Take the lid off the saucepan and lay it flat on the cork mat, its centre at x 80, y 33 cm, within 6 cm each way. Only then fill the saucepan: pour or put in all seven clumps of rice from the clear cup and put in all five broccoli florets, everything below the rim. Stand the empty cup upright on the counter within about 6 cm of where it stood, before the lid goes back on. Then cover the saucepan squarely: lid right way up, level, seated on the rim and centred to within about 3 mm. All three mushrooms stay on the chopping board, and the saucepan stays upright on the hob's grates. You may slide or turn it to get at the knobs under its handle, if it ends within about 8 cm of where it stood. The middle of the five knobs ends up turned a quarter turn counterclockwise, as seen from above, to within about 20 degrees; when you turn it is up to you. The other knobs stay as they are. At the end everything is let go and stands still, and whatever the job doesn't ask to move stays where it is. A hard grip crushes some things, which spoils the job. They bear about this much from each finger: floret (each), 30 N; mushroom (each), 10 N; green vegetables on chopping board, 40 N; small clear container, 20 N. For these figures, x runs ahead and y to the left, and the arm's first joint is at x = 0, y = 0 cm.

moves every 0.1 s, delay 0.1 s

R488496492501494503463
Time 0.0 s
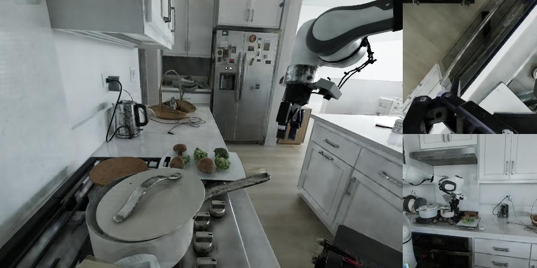C521 R568557390487596475430473434087e654480315

R476491484502487505463
R465487477503482507465
R459483474504480509475
R457482474504479510484
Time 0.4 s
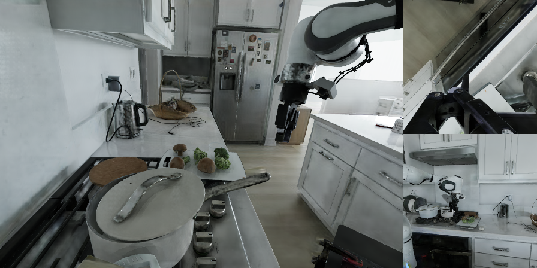C521 R561555384486596475442472424057e654480315

R457482475504478511493
R457483476503478511500
R457484476503478511500
R456486476503478510500
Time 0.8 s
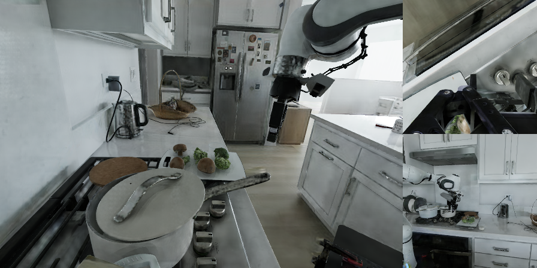C521 R549551376483595475463470412050e654480317

R454488476503478510500
R453489476503478510500
R453489477503478510500
R453490477503478510500
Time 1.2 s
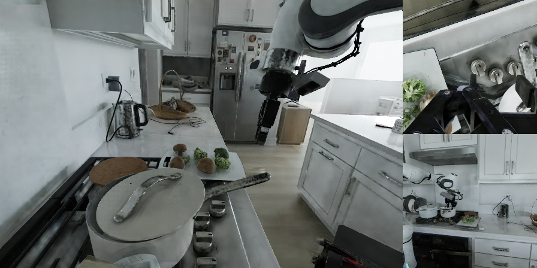C521 R537548367480595474486471405050e652479319

R453490477503478510500
R452491476503478510500
R452492476503478510500
R451493475503478510500
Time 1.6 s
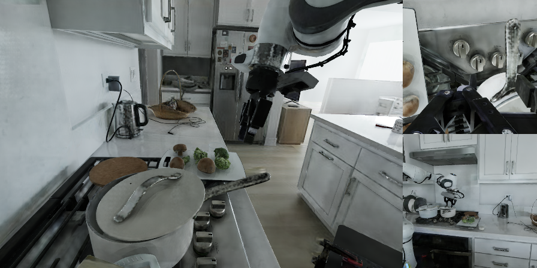C521 R525546359478594473509474404050e647478321

R451493475503477510500
R451494475503477510500
R451494475503478510500
R451495475503478510500
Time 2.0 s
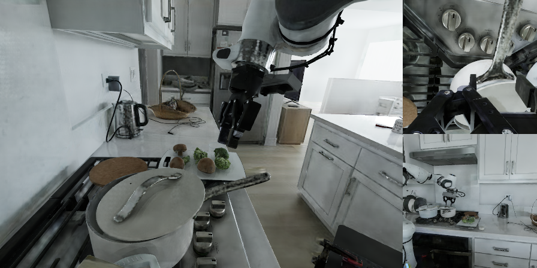C521 R513545351476593471533479408050e640478324

R450496475503478510500
R450497475502478510500
R450498475502478510500
R450499475502478510500
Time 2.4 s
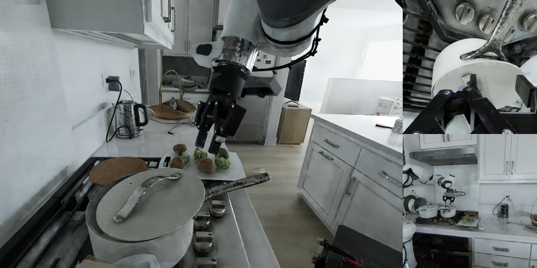C521 R501545342475592468554486417050e632478325

R452499477502479510500
R461498483502484508500
R466497485501486507500
R470496487501488507500
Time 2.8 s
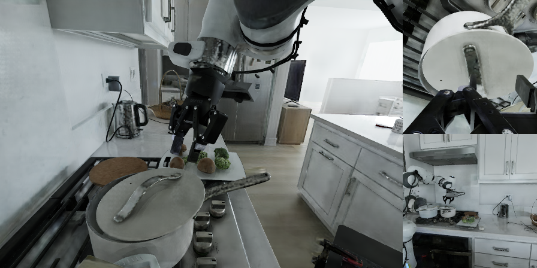C521 R491547336475591466568492428050e624480327

R472496488501489507500
R475496489500490506500
R478496490500492505500
R480496492500493504500
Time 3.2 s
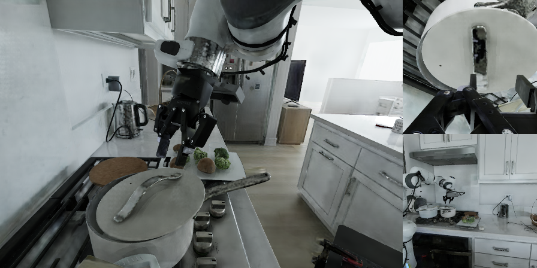C521 R486547333475590465575496434050e619481327

R482496492500494504500
R483496493500494504500
R484496493499494504500
R484496493499495504500
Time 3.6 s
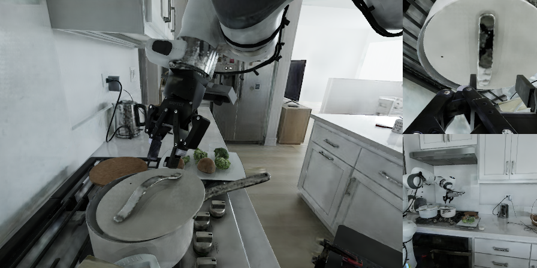C521 R483547331475590465579498438050e617481328

R487496495499496503500
R489496496499497503500
R492496497499498503500
R493496497
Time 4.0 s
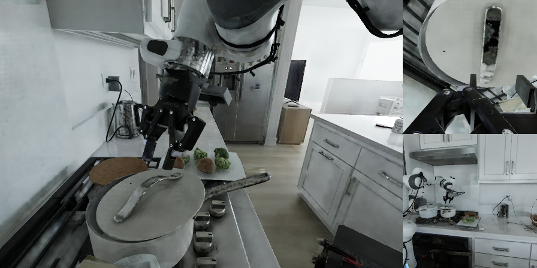C521 R481547331475590464580499440050e615482328

R493496497
R493496497
R494496498
R496498499
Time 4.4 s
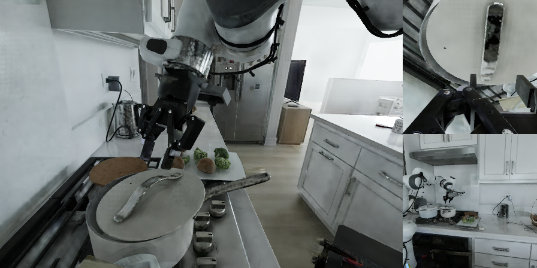C521 R480546330474589464581500441050e615482328

R497499500
hold
hold
hold
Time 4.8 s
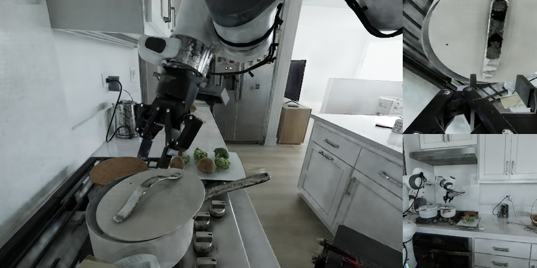C521 R479546330473589463581500441050e614482328

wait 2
R500513499500499495500
R499526497500498490500
R499535497500498488500
R499538498500498487500
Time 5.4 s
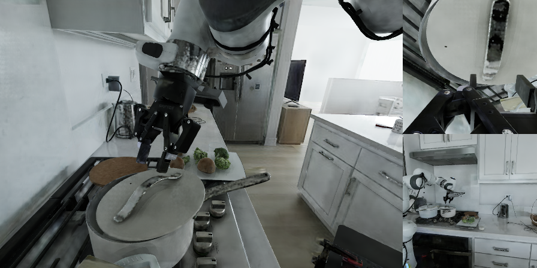C521 R478551329477590462582496442050e611483329

R501531501501499489500
R504522502502500492500
R506510503502500494500
R508503503503500495500
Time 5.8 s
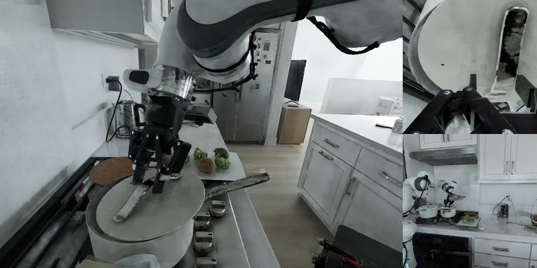C521 R477560328483590460582491443050e606486330

R508499503503500496460
R508498503503500496460
R509499503503500496460
R509500503503500496462
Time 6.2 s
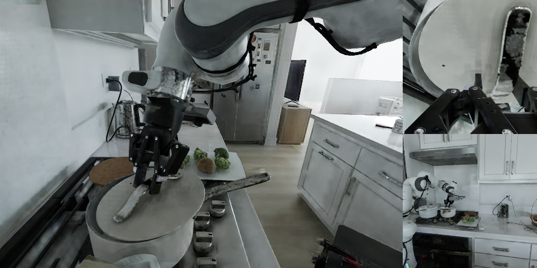C521 R477560328483590461582491444029e605486330

R508500502502501496471
R506500503502501497478
R505500502501501498478
R504500502500500499478
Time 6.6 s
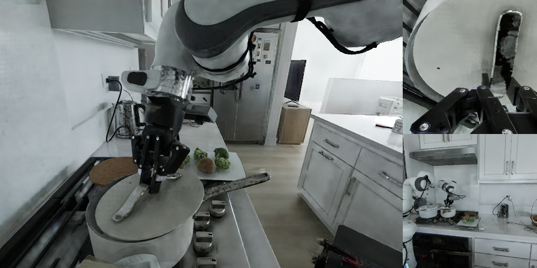C521 R478560328485592462582490443022e605486330

R503500502
R503500502
R502500502
R502500502
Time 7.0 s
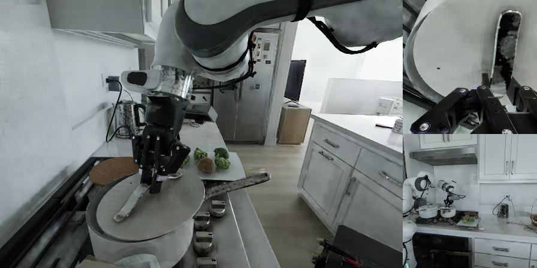C521 R478560328486592462582489443022e605486330

R502484502
R502468502
R500462502
R496459500
R495468497
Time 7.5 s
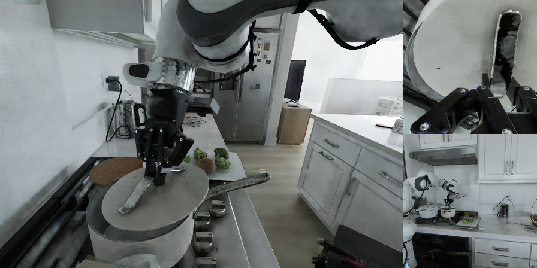C521 R480554330488592463582488444022e606486330

R494479495
R494487494
R494490494
R494491494
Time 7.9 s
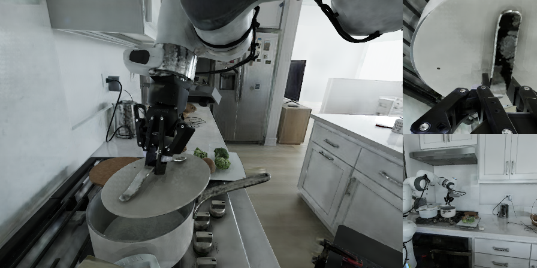C521 R480551330488592463582488443022e606485330

R494491494
R495493494
R496495495
R497498496
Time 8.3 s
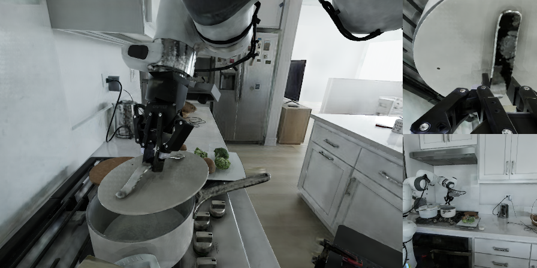C521 R479549329486592463582489443022e606485330

R498500498
hold
hold
hold
hold
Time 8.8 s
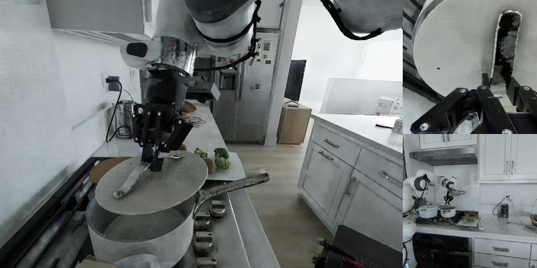C521 R479548329486592463582489443022e606485330

hold
R491501513501509501490
R482501526501517501490
R475501538502523502490
